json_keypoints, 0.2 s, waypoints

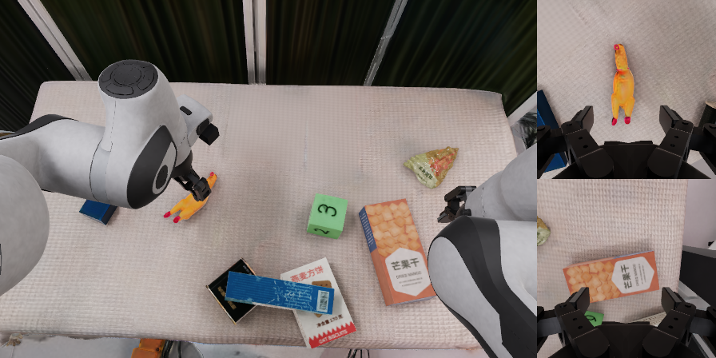R 321 -318 202, 0 -1 -100, -100 1 0, 80. L 462 144 130, -1 0 -100, -63 -78 1, 73. Camera 169 -20 847, 39 0 -92, 0 -100 0
{"right": {"points": [321.8, -316.9, 322.5, 371.3, -318.4, 202.3, 271.7, -317.2, 202.6]}, "left": {"points": [463.5, 145.1, 250.4, 433.3, 108.2, 130.8, 491.6, 180.8, 130.0]}}

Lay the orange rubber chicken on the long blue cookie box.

{"right": {"points": [319.4, -316.5, 325.5, 369.2, -316.3, 205.6, 269.6, -315.9, 205.5]}, "left": {"points": [465.0, 145.0, 247.1, 435.4, 109.4, 127.1, 493.9, 181.8, 127.2]}}
